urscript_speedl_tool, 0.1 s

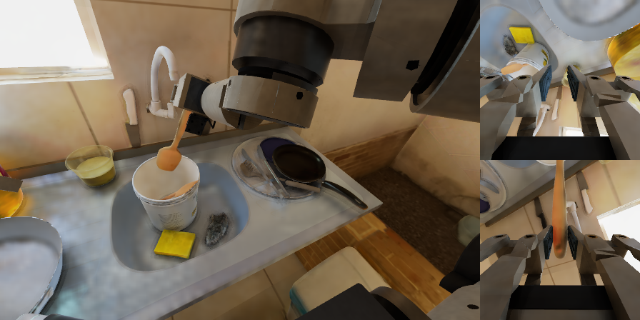R -86 167 387, -35 38 86, -91 -37 -21, 20. L -374 265 224, 9 85 52, -99 5 9, 23. Base. Head -24 39. Camera 484, 5 63 78, 100 -8 0

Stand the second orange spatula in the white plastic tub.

speedl(in_tool([0.172, -0.027, 0.121, 0.00, 0.00, 0.00]), a=5) # right
rq_move(255) # right
speedl(in_tool([0.000, 0.000, 0.000, 0.00, 0.00, 0.00]), a=5) # left
rq_move(176) # left
set_base([0.000, 0.000, 0.00])
set_head([0.00, 0.00])
